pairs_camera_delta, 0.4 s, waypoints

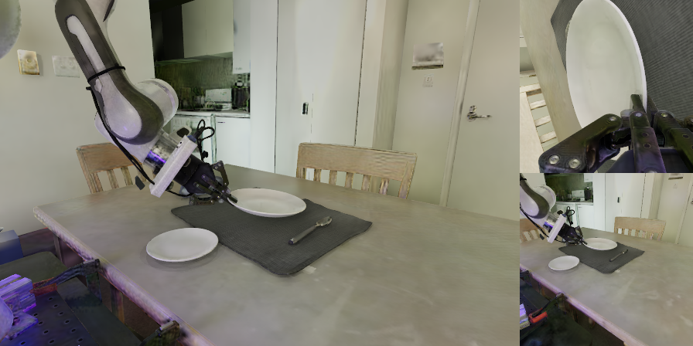R -70 66 725, 79 57 24, -60 79 11, 6. Camera 296, 0 -97 -24

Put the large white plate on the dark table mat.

position x=-2 y=+17 z=+9 rotation rx=+0.2 ry=-2.9 rz=+0.0 grip=-6
